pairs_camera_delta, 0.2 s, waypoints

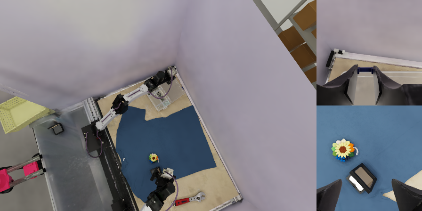R 27 458 1097, 14 -43 89, 94 33 1, 89. L 126 -232 1292, 80 -42 43, 54 82 -20, 26. Camera 1313, 0 -23 -97

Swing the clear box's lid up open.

R: position x=+0 y=+0 z=+0 | L: position x=+5 y=+10 z=+29 rotation rx=-0.7 ry=-1.2 rz=+1.2 grip=-4
